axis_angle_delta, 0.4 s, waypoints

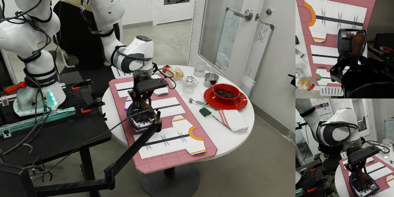R 387 -165 167, -3 3 -100, -100 6 3, 26. Camera -33 -1011 894, 38 71 -59, 88 -47 0

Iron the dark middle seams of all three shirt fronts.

position: 0.7 -4.8 1.5; rotation: -0.07 -0.07 -1.00 22.5; gripper: 0.0
